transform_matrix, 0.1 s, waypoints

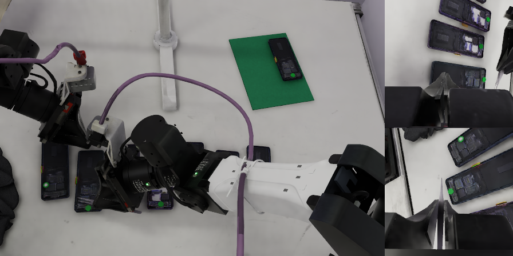R 170 97 63, -2 86 -51, 85 -25 -46, 8. L 285 132 64, -15 -82 -55, -89 -13 44, 0. Camera -2 4 722, 44 -11 -89, -2 -99 11
right matrix: 0.527 0.849 -0.022 0.170 0.440 -0.250 0.863 0.097 0.727 -0.465 -0.505 0.063; gripper: 0.008
left matrix: 0.439 -0.886 -0.149 0.285 -0.551 -0.134 -0.824 0.132 0.710 0.444 -0.547 0.064; gripper: 0.000

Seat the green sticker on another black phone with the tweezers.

right matrix: 0.373 0.924 -0.082 0.178 0.470 -0.112 0.875 0.107 0.800 -0.364 -0.477 0.067; gripper: 0.000
